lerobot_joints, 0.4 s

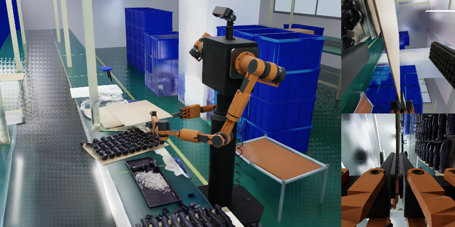R joints 42 -108 -74 -91 138 57 -62, 223 -258 149, 99 17 0, -1 4 -100, 2. L joints -108 -98 142 -69 -97 44 5, 389 -206 163, -9 -99 -6, -9 -5 99, 73. Camera 940 1679 915, -32 -88 -34, -94 34 0
{"right_j1.pos": 42.5, "right_j2.pos": -108.2, "right_j3.pos": -73.8, "right_j4.pos": -90.9, "right_j5.pos": 138.4, "right_j6.pos": 57.3, "right_j7.pos": -61.7, "right_grip.pos": 3, "left_j1.pos": -108.4, "left_j2.pos": -98.5, "left_j3.pos": 141.5, "left_j4.pos": -68.9, "left_j5.pos": -97.2, "left_j6.pos": 44.3, "left_j7.pos": 5.5, "left_grip.pos": 100}

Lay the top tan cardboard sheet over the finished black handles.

{"right_j1.pos": 42.5, "right_j2.pos": -108.2, "right_j3.pos": -73.8, "right_j4.pos": -90.9, "right_j5.pos": 138.4, "right_j6.pos": 57.3, "right_j7.pos": -61.7, "right_grip.pos": 0, "left_j1.pos": -107.4, "left_j2.pos": -99.1, "left_j3.pos": 144.3, "left_j4.pos": -66.1, "left_j5.pos": -103.5, "left_j6.pos": 37.2, "left_j7.pos": 7.5, "left_grip.pos": 100}
